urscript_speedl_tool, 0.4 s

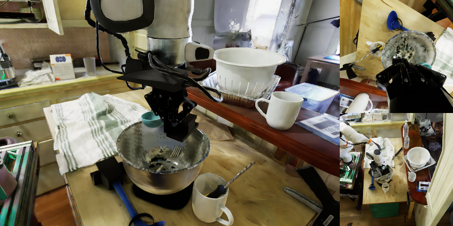R 9 260 422, 4 100 2, -85 2 52, 10. Camera 467, 2 46 89, 100 -4 0

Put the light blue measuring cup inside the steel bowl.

speedl(in_tool([0.017, -0.009, 0.138, -0.01, 0.00, -0.01]), a=5)
rq_move(255)
